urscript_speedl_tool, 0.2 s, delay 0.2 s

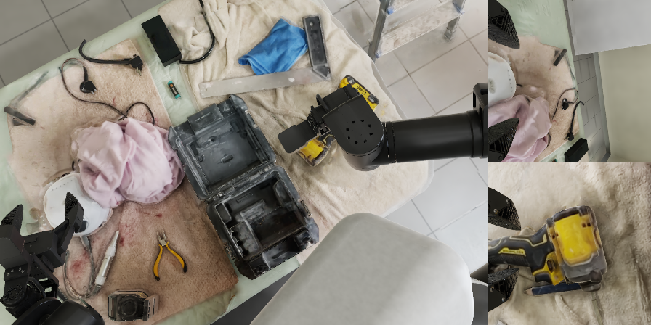R 231 1045 288, 22 97 12, -48 0 88, 53. L -402 907 104, -21 55 81, 97 -1 25, 92. Camera 1076, 0 98 19, 100 0 0

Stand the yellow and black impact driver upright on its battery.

speedl(in_tool([-0.011, -0.002, -0.040, -0.02, -0.01, 0.00]), a=5) # right
rq_move(220) # right
speedl(in_tool([0.000, 0.000, 0.000, 0.00, 0.00, 0.00]), a=5) # left
rq_move(0) # left
